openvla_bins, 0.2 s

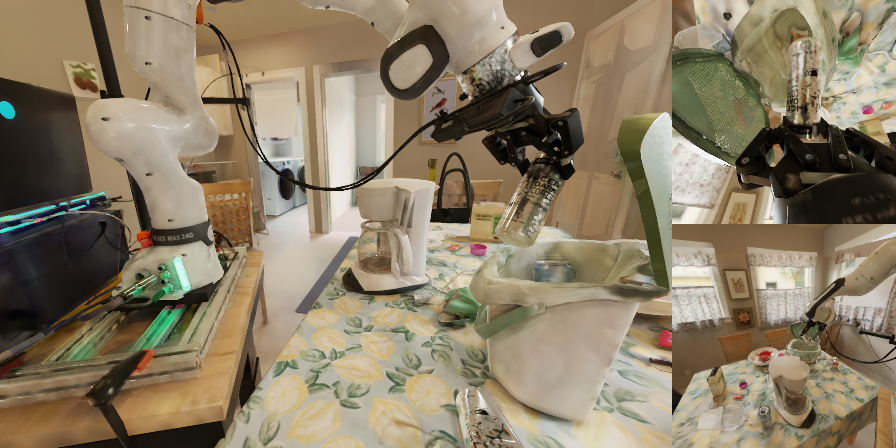R 346 -82 444, 62 74 25, -29 -8 95, 56. Camera 407, -4 -96 -27

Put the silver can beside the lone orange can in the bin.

131 129 125 128 128 126 160
